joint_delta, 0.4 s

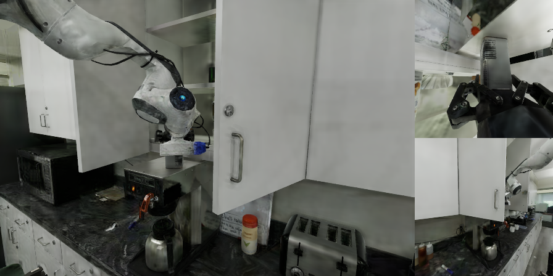R joints -15 7 7 -120 79 128 -116, 661 60 548, 51 70 -49, -80 59 1, 89. Camera 111 -585 688, 76 64 -14, 64 -76 1

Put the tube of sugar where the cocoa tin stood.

R486422483534437494635500
